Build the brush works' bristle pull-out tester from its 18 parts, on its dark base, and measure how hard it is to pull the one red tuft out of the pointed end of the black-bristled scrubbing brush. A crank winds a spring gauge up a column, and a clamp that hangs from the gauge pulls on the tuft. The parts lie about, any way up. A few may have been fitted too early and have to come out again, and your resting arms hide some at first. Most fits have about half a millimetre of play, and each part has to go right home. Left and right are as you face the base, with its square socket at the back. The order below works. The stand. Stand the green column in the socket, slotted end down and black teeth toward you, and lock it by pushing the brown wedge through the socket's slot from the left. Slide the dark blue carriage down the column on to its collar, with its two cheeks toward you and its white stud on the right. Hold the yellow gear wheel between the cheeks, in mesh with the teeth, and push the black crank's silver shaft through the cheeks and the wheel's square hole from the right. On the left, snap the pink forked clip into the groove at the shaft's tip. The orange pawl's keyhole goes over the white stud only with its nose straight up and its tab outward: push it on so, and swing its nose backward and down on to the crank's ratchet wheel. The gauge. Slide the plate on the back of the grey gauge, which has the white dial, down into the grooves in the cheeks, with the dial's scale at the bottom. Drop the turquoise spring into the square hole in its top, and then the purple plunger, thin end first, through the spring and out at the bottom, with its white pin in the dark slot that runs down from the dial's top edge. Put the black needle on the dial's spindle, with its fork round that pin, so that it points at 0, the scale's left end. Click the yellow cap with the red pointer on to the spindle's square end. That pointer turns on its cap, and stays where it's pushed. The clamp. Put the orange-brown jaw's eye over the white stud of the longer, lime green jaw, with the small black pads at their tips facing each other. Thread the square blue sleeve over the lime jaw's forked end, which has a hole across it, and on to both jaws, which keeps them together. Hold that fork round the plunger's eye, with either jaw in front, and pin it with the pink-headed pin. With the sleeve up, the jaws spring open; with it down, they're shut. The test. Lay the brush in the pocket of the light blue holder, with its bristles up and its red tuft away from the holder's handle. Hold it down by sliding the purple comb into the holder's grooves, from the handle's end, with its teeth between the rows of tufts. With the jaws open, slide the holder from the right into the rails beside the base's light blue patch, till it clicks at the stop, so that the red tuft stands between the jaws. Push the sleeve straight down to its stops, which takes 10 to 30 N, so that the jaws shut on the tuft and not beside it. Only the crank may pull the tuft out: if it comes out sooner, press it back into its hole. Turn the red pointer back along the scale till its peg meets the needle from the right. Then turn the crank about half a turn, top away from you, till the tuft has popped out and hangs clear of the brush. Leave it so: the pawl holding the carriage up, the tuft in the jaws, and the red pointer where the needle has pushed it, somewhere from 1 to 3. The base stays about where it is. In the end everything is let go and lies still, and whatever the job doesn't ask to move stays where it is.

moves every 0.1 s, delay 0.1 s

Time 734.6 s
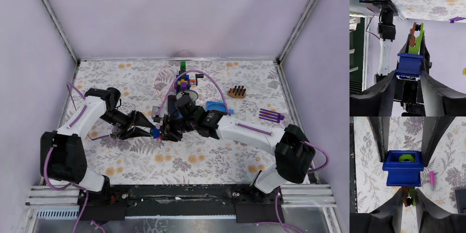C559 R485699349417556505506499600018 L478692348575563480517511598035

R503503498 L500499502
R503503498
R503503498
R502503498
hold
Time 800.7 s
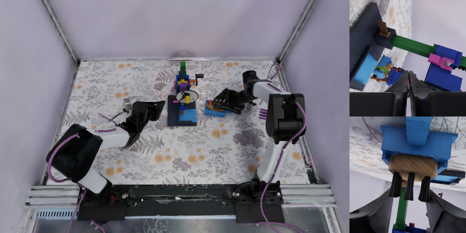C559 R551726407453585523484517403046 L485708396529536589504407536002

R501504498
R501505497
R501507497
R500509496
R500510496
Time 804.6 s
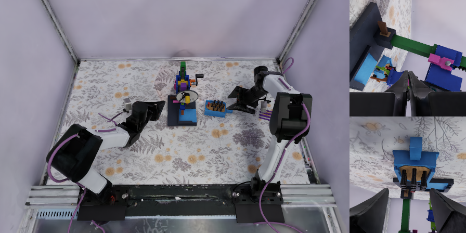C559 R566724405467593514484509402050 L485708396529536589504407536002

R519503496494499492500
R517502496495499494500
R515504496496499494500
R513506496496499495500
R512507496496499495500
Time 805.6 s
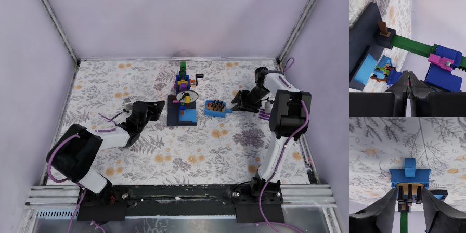C559 R571728403474596507486503401038 L485708396529536589504407536002

R507498499499500497500
R506498499
R504500499
R502500499
hold
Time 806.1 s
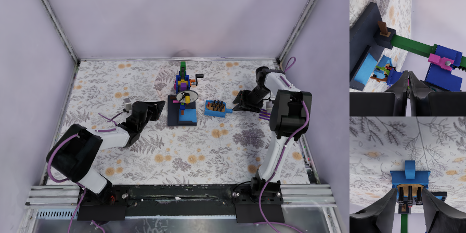C559 R573727403477597506486503401038 L485708396529536589504407536002

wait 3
R498509501
R497516501500500501500
R496522501
R495523500
R494522499
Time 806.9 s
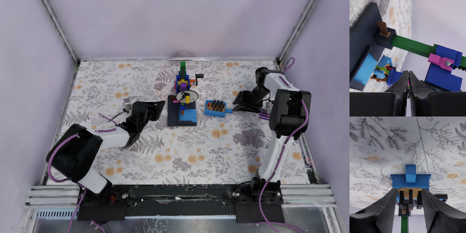C559 R573730403477597505486502401038 L485708396529536589504407536002

R494518499
R494517500
R494516499
R493516499
R492516498
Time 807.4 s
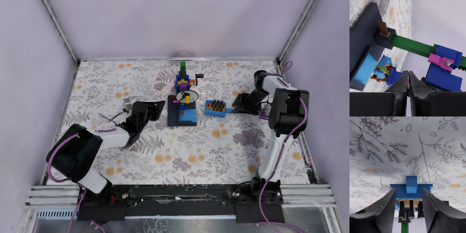C559 R573734403477597506486502401038 L485708396529536589504407536002

R492514498
R492513498
R493511497
R493509497
R493508496
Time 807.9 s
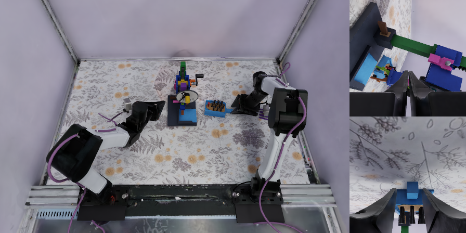C559 R573737404477597506486503401038 L485708396529536589504407536002

R494507497
R493507496
R494506497
R496504498
R498501500
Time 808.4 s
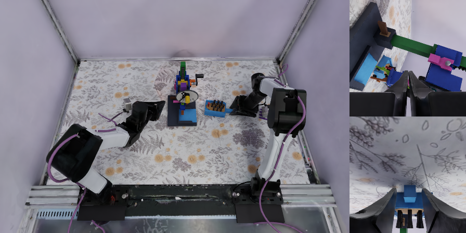C559 R571738403477597505486502401038 L485708396529536589504407536002

R500500501
hold
hold
hold
hold
R501500500499500500470
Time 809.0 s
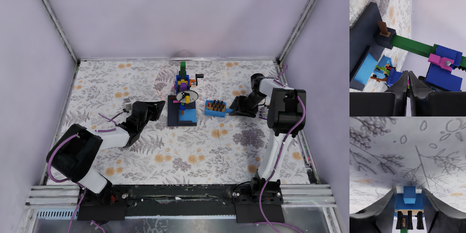C559 R571739403477597506486502401038 L485708396529536589504407536002

R501500500499500500470
R501499501500500500479
R501499501500500500492
R501499501500500500492
R500499501500500500492
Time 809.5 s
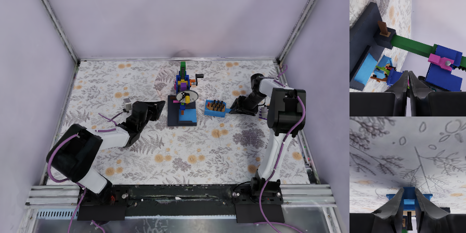C559 R571739403477597505485502401016 L485708396529536589504407536002

hold
hold
hold
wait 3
R500495501 L504500504498502503496
R500491501 L507501507495503505500
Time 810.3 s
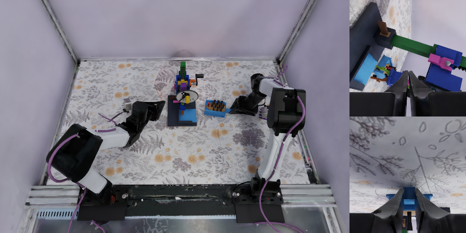C559 R571739403477597505485501401016 L485708396529536589504407536001

R500481501 L511507512490506510500
R499472500 L514513516487509514500
R488465493501495500490 L513523514484511516500
R478462485501490500490 L511533509481512518500
R477465484502489500490 L507531502483510515500
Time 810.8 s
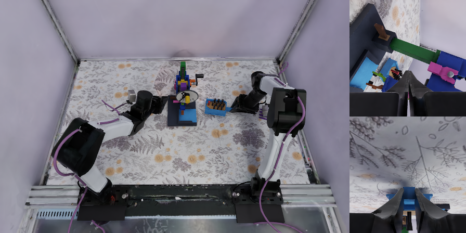C559 R571736402478598502486499401016 L489708403530547583515412545000

R472469483503487500490 L506531499483511514500
R471477483504486499490 L505530499482512514500
R477488487504489500490 L505531501480514514500
R482496489504492500490 L505532500478515514500
R490501492503496501490 L502534494477516513500
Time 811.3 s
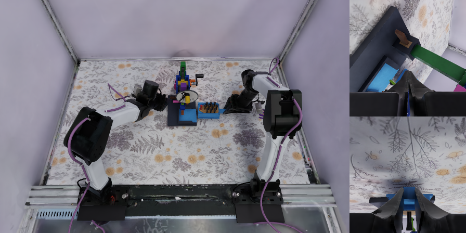C559 R561732398479598499500499400016 L492718406530566568532425558000

R495501497504498501490 L501536489476516512500
R497496501505498501490 L499536485478514511500
R498494501505499501490 L498535484480513509500
R498494500504499501490 L497529484485510506500
R498494498503499501490 L497524487490507504500
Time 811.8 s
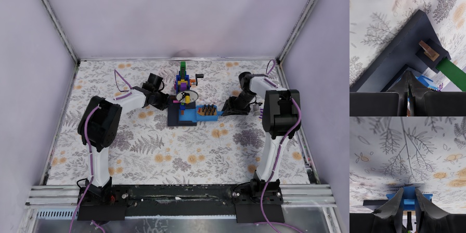C559 R560734397479598499501499400016 L492729407530583547549445567000

R498494498503499500490 L498516491494504502500
R498494498503499501490 L500511494497503501500
R498494498503499500490 L500510495498502501500
R498494498 L500510496498502501500
R498494500 L500509496498502500500
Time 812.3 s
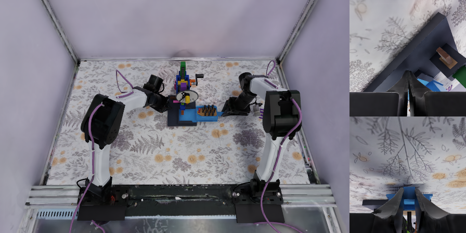C559 R560734396479598500501500400016 L492734405529586542552449569000

R498494502 L500510495498502500500
R499497502 L497512492497502502500
L493516489495502504500
L491521486494502505500
L488525484492502506500
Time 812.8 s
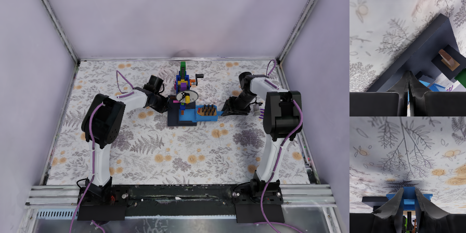C559 R559733396479598501502501400016 L492735405529586541552450569000

L489523484493502506500
L487526483492502507500
L485529481491501508500
L484532479490501509500
L484532479490501509500
L482534478489501510500
L481536476489501510500
L480539475488501511500
L478541474487501512500
L478542473487501512500
L478542473487501512500
L478542473487501512500
L478541473487501512500
L478541473487501512500
L478541473487501512500
L478542473487501512500
L478542473487501512500
L478541473487501512500
L478542473487501512500
L478542473487501512500
R499502499 L478541473487501512500
R497504498 L478542473487501512500
R497505498 L478542473487501512500
R497507498 L478542473487501512500
R498508497 L478542473487501512500
R499509496497501500490 L478541473487501512500
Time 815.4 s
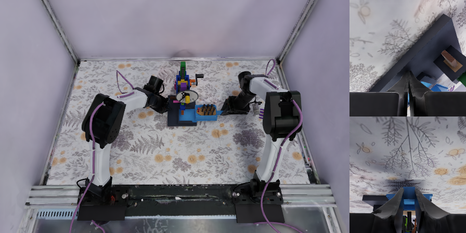C559 R558732397479598503503503400016 L491736405529586541552450569000

R499509495497501500490 L478541473487501512500
R499509494496501500490 L478542473487501512500
R499509494496501500490 L478542473487501512500
R499509494496501500490 L478542473487501512500
R499509494497501500490 L478541473487501512500
R499508494497501500490 L478542473487501512500
R499507495497501500490 L478541473487501512500
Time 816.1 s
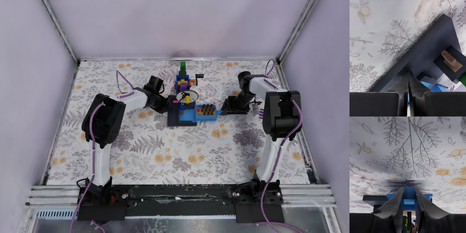C559 R558733397479598503503503400016 L491736405529586541552450569000

R500507494497501500490 L478541473487501512500
R500506495 L478542473487501512500
R500503496 L478541473487501512500
L478541473487501512500
L478542473487501512500
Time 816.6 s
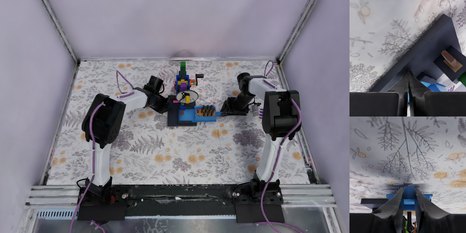C559 R558734396479598501502502400016 L491736405529586541552450569000

L478542473487501512500
L478541473487501512500
R499500499 L478542473487501512500
R498500500 L478542473487501512500
R497500500 L478541473487501512500
R496500500 L478542473487501512500
R496500500 L478542473487501512500
R496500500 L478541473487501512500
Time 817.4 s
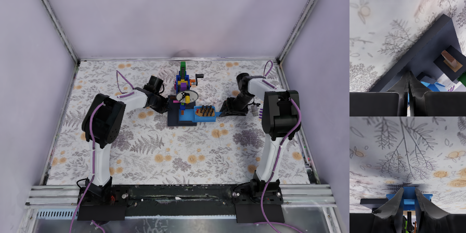C559 R557735396478598501502501400016 L491736405529586541552450569000

R496500500 L478541473487501512500
R496500500 L478542473487501512500
R496501500 L478541473487501512500
R496501500 L478541473487501512500
R496501501500500501490 L478541473487501512500
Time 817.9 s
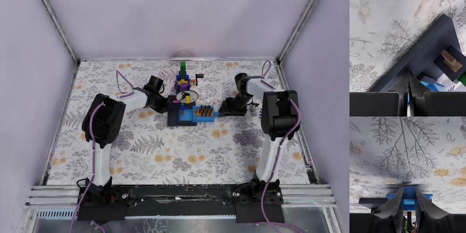C559 R555735396478598501502501400016 L491736405529586541552450569000

R496502501 L478542473487501512500
R495502501 L478542473487501512500
R494502501 L478541473487501512500
R493502500 L478541473487501512500
R494502500 L478541473487501512500
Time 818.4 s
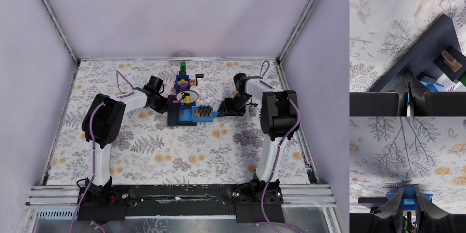C559 R554735396478598501502501400016 L491736405529586541552450569000

R496502501 L478542473487501512500
R498502501 L478541473487501512500
R499502501 L478541473487501512500
L478542473487501512500
L478541473487501512500
L478542473487501512500
L478542473487501512500
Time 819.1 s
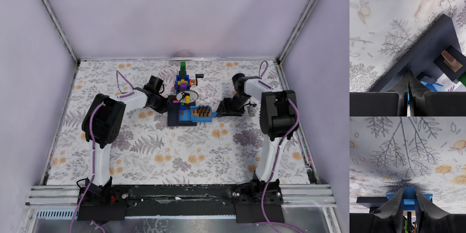C559 R553735396477597501502501400016 L491736405529586541552450569000

L478541473487501512500
L478542473487501512500
L478541473487501512500
R497500500 L478541473487501512500
R494499500 L478541473487501512500
R492499500 L478541473487501512500
R491499501 L478542473487501512500
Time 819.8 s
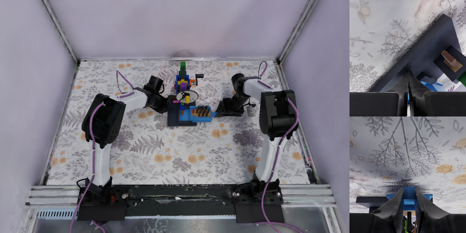C559 R552735396477597501502501400016 L491736405529586541552450569000

R492498501 L478541473487501512500
R493498501 L478542473487501512500
R492498501 L478542473487501512500
R491498501 L478542473487501512500
R492498501 L478541473487501512500
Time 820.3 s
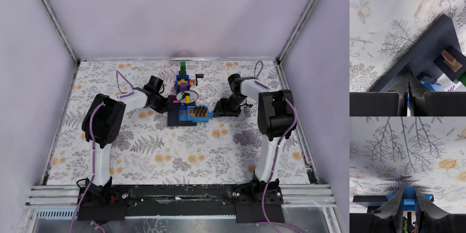C559 R549735396477597501502501400016 L491736405529586541552450569000

R492497501 L478542473487501512500
R490497501 L478541473487501512500
R489497501 L478542473487501512500
R487498501 L478542473487501512500
R486498501 L478541473487501512500
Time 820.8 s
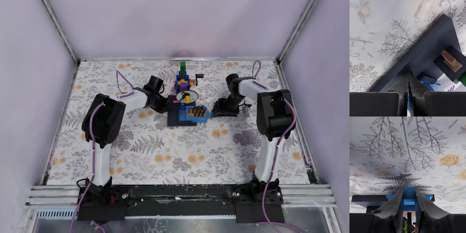C559 R547735396478597501501501400016 L491736405529586541552450569000

R486498501 L478542473487501512500
R485498501 L478542473487501512500
R484498501 L478542473487501512500
R484498501 L478541473487501512500
R500500500500500500490 L478541473487501512500
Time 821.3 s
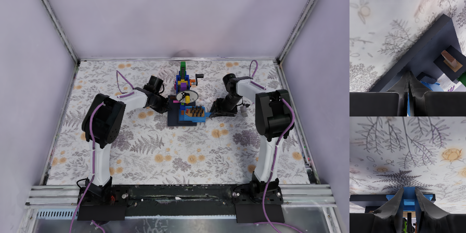C559 R545735395479598501501501400016 L491736405529586541552450569000

R500500500 L478542473487501512500
L478542473487501512500
L478541473487501512500
R500499500500499499490 L478542473487501512500
R500499500500499498490 L478542473487501512500
R499499501 L478541473487501512500
R497498502 L478542473487501512500
R496498502 L478541473487501512500
R494498502 L478541473487501512500
R493498501 L478541473487501512500
R492498501 L478542473487501512500
R492498501 L478542473487501512500
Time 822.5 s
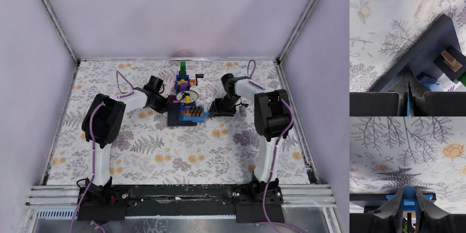C559 R544735395480598501501501400016 L491736405529586541552450569000

R491498502 L478542473487501512500
R490498502 L478542473487501512500
R489499502 L478541473487501512500
R489499502 L478541473487501512500
R490499501 L478541473487501512500
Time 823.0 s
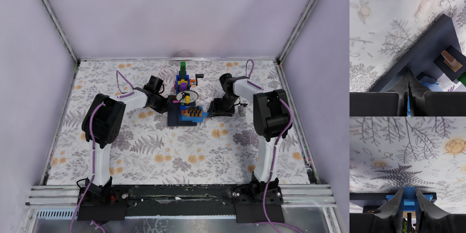C559 R542735395480598501502501400016 L491736405529586541552450569000

R490499501 L478542473487501512500
R490499501 L478542473487501512500
R490499502 L478541473487501512500
R489499502 L478542473487501512500
R491499502 L478542473487501512500
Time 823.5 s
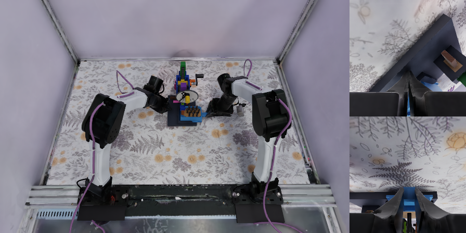C559 R541735395481598501501501400016 L491736405529586541552450569000

R492499501 L478541473487501512500
R494499501 L478541473487501512500
R495499501 L478542473487501512500
R495499501 L478541473487501512500
R495499502 L478542473487501512500
R495499502 L478541473487501512500
R495499502 L478541473487501512500
R496499501 L478541473487501512500
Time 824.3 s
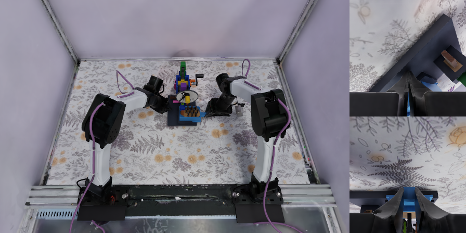C559 R539735396481598501502501400016 L491736405529586541552450569000

R498499501 L478541473487501512500
R498499501 L478541473487501512500
R493497501500499502490 L478542473487501512500
R488496500500499504490 L478542473487501512500
R485495499500498506490 L478542473487501512500
R485495499500498506490 L478542473487501512500
R483494498500498507490 L478542473487501512500
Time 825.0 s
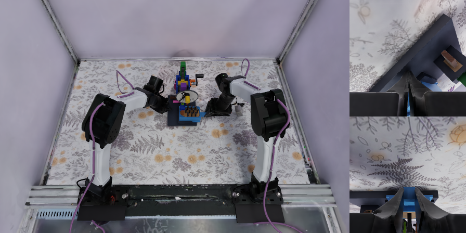C559 R539735396481598501502501400016 L491736405529586541552450569000

R480493497500498508490 L478542473487501512500
R477492497500497509490 L478541473487501512500
R474491497500497511490 L478542473487501512500
R473491496500497511490 L478542473487501512500
R473491496500497511490 L478542473487501512500
R473491497500497511490 L478542473487501512500
R473491497500497511490 L478541473487501512500
R473491497500497511490 L478542473487501512500
R473491497500497511490 L478542473487501512500
R473491497500497511490 L478542473487501512500
R473491496500497511490 L478541473487501512500
R473491496500497511490 L478542473487501512500
R488496498500499505490 L478542473487501512500
R503501499500501498490 L478542473487501512500
R503501499 L478541473487501512500
L478541473487501512500
L478542473487501512500
R500500499499500499524 L478541473487501512500
R500500499499500499524 L478542473487501512500
R501500500500500500521 L478542473487501512500
R504496503 L478542473487501512500
R506495504 L478542473487501512500
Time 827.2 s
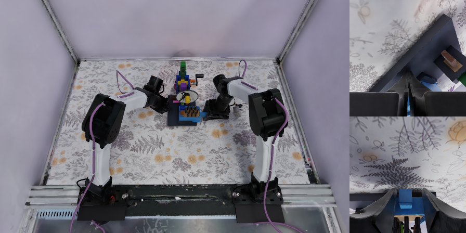C559 R537737394482598499503499400039 L491736405529586541552450569000

R505495503 L478541473487501512500
R504495503 L478542473487501512500
R504495503 L478541473487501512500
R502495502 L478541473487501512500
R501491501 L478542473487501512500
R501486501 L478541473487501512500
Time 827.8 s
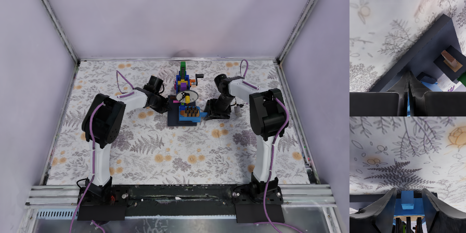C559 R539737395482598499502500400039 L491736405529586541552450569000

R503477500 L478541473487501512500
R505469500 L478541473487501512500
R513458501504498501500 L478542473487501512500
R520451501507495502500 L478542473487501512500
R531455500512492502500 L478541473487501512500
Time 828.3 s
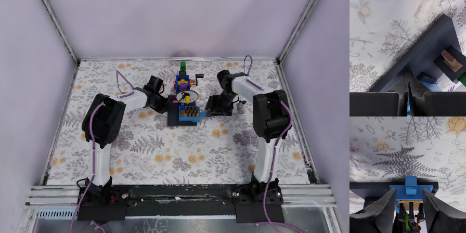C559 R541729396481598503501503400039 L491736405529586541552450569000

R536462500516489503500 L478541473487501512500
R526478498512489502500 L478541473487501512500
R526491495513487501500 L478542473487501512500
R524497498516485500500 L478542473487501512500
R529500499520483499500 L478541473487501512500
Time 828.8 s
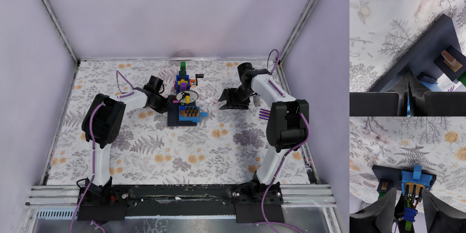C559 R555716397480596518507520402039 L491736405529586541552450569000

R534495504525484498500 L478542473487501512500
R534493509528483496500 L478542473487501512500
R531496509528483494500 L478542473487501512500
R530498510527483492500 L478541473487501512500
R530500510527483490500 L478542473487501512500
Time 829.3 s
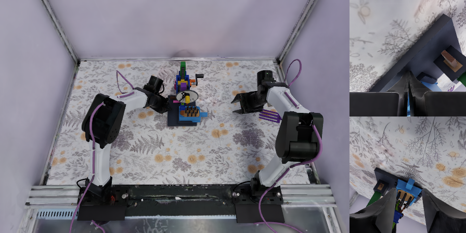C559 R570716396480591538521541411039 L491736405529586541552450569000

R531500511527483488500 L478542473487501512500
R531499511528484487500 L478541473487501512500
R531498511528485485500 L478542473487501512500
R531497511527485483500 L478542473487501512500
R531495512527486481500 L478542473487501512500
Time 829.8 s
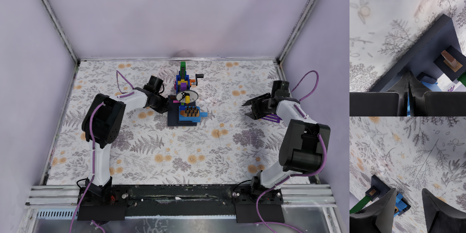C559 R583719395486581557537558427039 L491736405529586541552450569000

R532494512526486480500 L478542473487501512500
R532494511526487479500 L478541473487501512500
R532493511525488478500 L478542473487501512500
R531492510524488476500 L478541473487501512500
R531489510524489475500 L478541473487501512500
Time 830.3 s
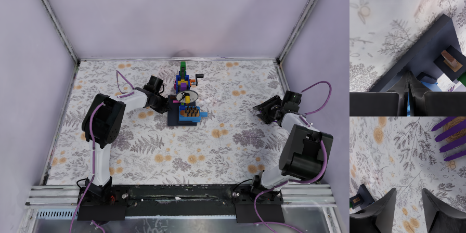C559 R596720395495568573556563445039 L491736405529586541552450569000

R532487510523489473500 L478541473487501512500
R532486508522490473500 L478541473487501512500
R532485507521491472500 L478541473487501512500
R531485505520492471500 L478542473487501512500
R529485504519492470500 L478541473487501512500
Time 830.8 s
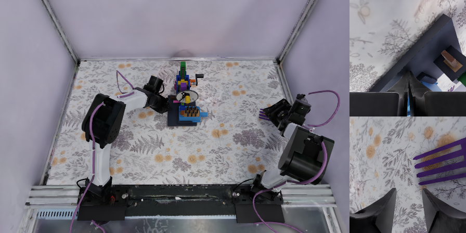C559 R609721394506554584574554460039 L491736405529586541552450569000

R529483503519493469500 L478542473487501512500
R528483502518494468500 L478542473487501512500
R528484500516495468500 L478542473487501512500
R526487498514495468500 L478541473487501512500
R526489495512496468500 L478541473487501512500
